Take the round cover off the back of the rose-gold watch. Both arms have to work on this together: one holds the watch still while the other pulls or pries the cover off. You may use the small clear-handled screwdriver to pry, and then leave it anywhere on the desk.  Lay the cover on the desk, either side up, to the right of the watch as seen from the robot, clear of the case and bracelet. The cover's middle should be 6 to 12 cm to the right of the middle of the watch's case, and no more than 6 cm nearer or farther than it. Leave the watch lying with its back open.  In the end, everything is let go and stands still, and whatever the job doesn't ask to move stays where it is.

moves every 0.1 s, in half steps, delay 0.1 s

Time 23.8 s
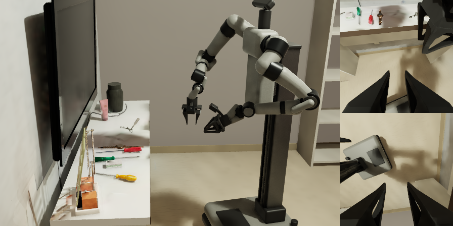C520 R527683724499600491401500513043e553608797 L542684705415551511512500599031e661633678

B519494504
B519494504
B519494505
B519494505
B519494504
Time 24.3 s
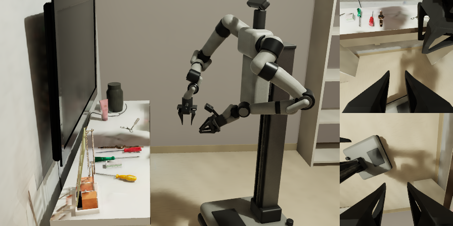C520 R521683723499600491401500511043e546608796 L536684705415551510511500599031e655633679

B519494504
B519494504
B519494505
B519494505
B519494505
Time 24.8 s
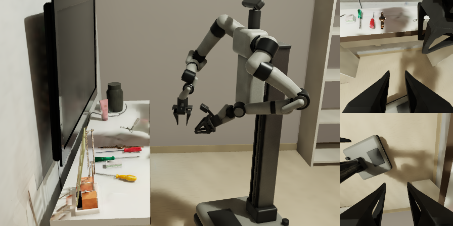C520 R515683722499600491401500510043e539608796 L531684704414551509510500600031e650633679

B519494504
B519494504
B519494504
B519494505
B519494505
